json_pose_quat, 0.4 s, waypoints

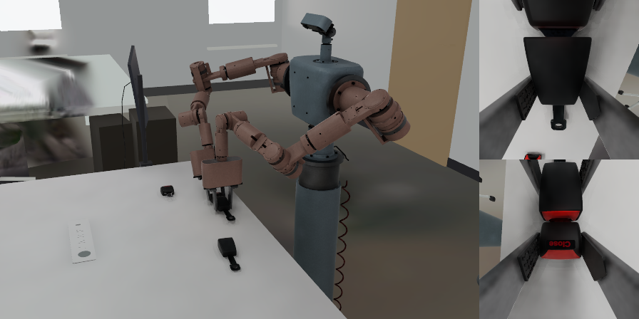R 400 -82 28, 0 49 -87, 100 0 -1, 51. L 400 2 22, 0 2 -100, -100 0 0, 49. Camera 943 1679 850, -32 -88 -34, -94 34 0
{"right": {"position": [0.400, -0.082, 0.028], "rotation": [0.180, -0.686, -0.682, -0.177], "gripper": 0.051}, "left": {"position": [0.400, 0.002, 0.022], "rotation": [0.006, -0.707, 0.707, 0.007], "gripper": 0.049}}

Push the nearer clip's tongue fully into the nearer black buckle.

{"right": {"position": [0.400, -0.082, 0.021], "rotation": [0.183, -0.687, -0.681, -0.175], "gripper": 0.076}, "left": {"position": [0.400, 0.001, 0.014], "gripper": 0.076}}
